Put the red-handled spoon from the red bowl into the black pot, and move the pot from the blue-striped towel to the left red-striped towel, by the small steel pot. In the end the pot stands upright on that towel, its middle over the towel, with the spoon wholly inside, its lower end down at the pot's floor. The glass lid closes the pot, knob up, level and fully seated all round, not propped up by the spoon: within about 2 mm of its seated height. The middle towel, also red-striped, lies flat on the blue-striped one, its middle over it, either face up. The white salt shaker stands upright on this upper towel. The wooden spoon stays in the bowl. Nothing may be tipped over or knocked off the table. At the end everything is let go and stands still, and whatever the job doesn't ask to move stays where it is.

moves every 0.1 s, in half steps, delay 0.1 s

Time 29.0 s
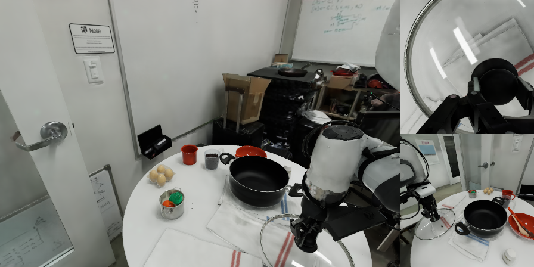C527 R577635336503600498404502470046e609468326

R477530514503500507490
R477524512503498505490
R477518512503500505490
R477514512505500507490
R479512512505500507490
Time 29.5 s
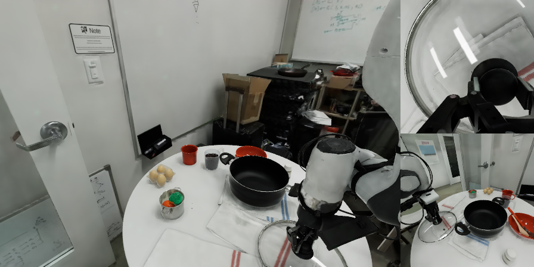C527 R577643336503600498405502470046e605476327

R482510511505500507490
R482508511503500505490
R480508510503500505490
R481506513
R484504511
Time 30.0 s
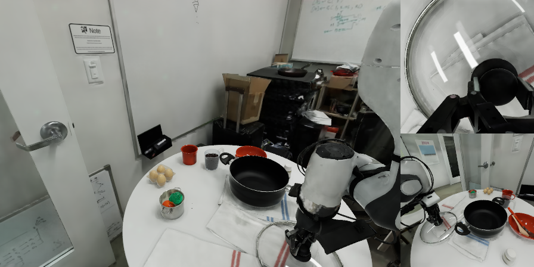C527 R576646336502600499405502470046e604479326

R486504510
R486502510
R486502510
R486500510
R488500508
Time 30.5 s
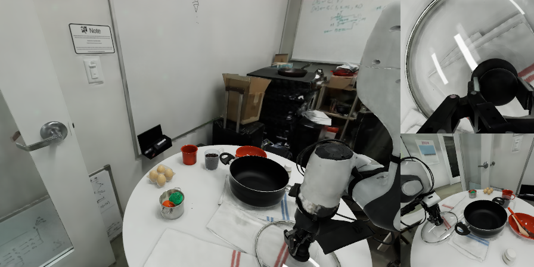C527 R575646337501600499405501470046e603479326

R493500505
R497500504
hold
hold
hold
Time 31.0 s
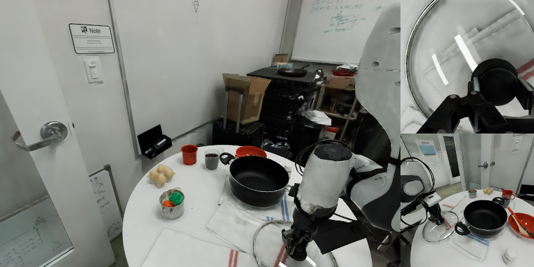C527 R574647337500600500405500470046e603480326

hold
R500498500500500500516
R500498500500500500516
R500498500500500500516
R500498500500500500510
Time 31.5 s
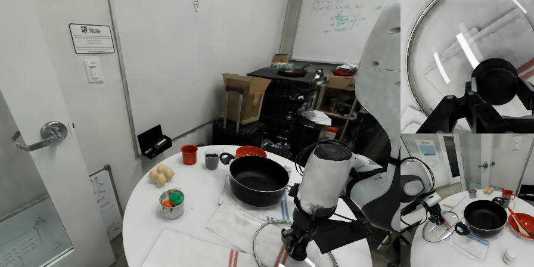C527 R574647338500600500404500471056e603480326

R501498496
R501498494
R501498494
R503498496
R503498496
R503498496
R503498496
R503468496
R503436496
R505396515
R512364533
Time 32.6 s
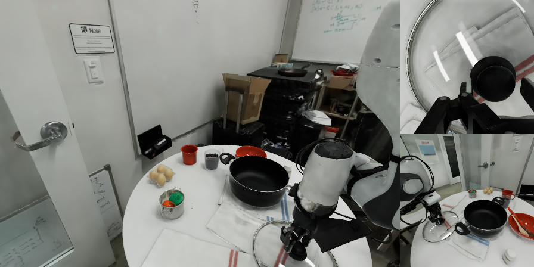C527 R573644338500600500405500470062e604477326

R522372557
R533390575
R539422585
R539450585496494497500
R535470584496494497495
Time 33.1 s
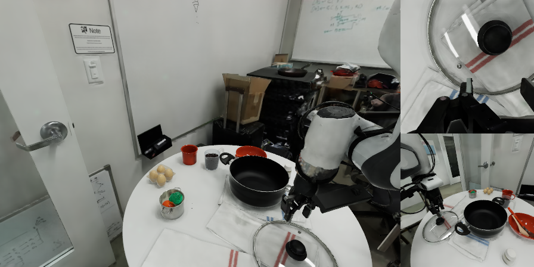C527 R575626350499600501404500473062e618463331

R529480585496494497495
R521486592498494498494
R517486595498494498500
R514488596498494498500
R512490596498494498500
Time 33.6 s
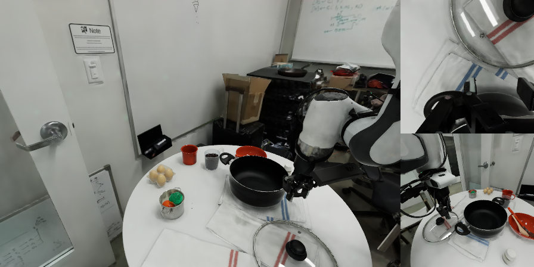C527 R581622367500600501404500472055e628461339

R512492596
R512496596
R511498596496496501495
R511502596494496501495
R511504596494496501495
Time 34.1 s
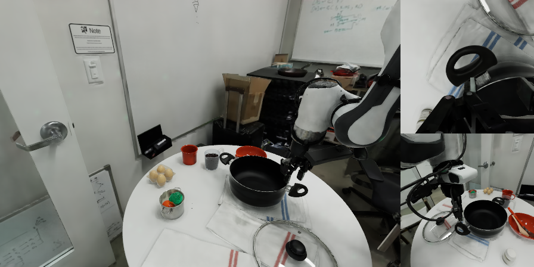C527 R585619385500600503404501472052e636462345

R509504595494496501500
R507504595494496501500
R507504593494496501500
R500508567494496501500
R499508561493498503500
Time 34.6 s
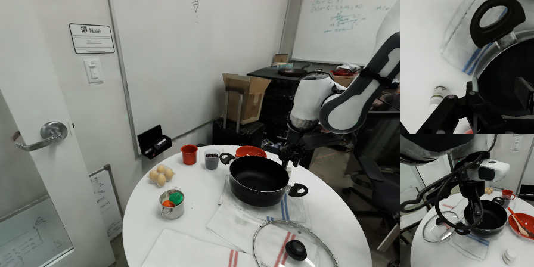C527 R589617402501600503404502471049e642465350

R498508553493498503500
R498508553493496503500
R498506544493496503500
R497508538493496503495
R496508532493496503495
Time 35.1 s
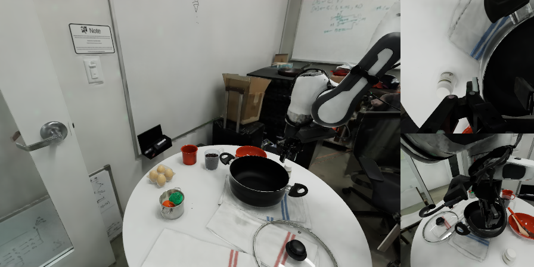C527 R591617412501600503404502472049e645468353

R495508528494496501500
R496506524494498501500
R496506524493498503500
R496506522493496503500
R498506522493496503500
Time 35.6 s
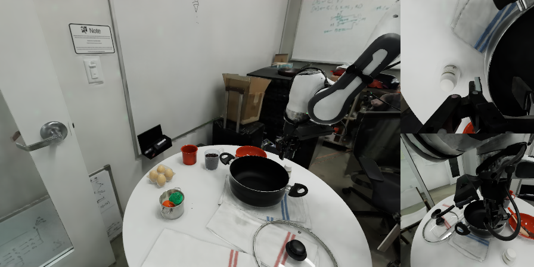C527 R592617417501600503404502472044e645470354

R497506518493496503500
R494508511493498503500
R493508507491498502500
R491508502491496502500
R491508502493496503500
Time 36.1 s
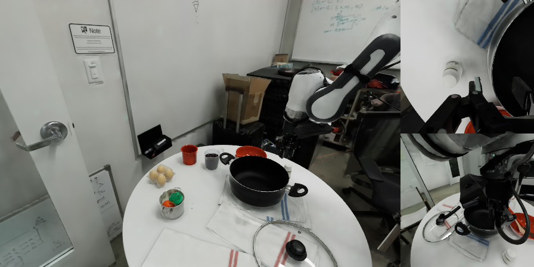C527 R592617419501600503404502472044e646471355

R493506503493496503500
R495506503495498503500
R497504504
hold
hold
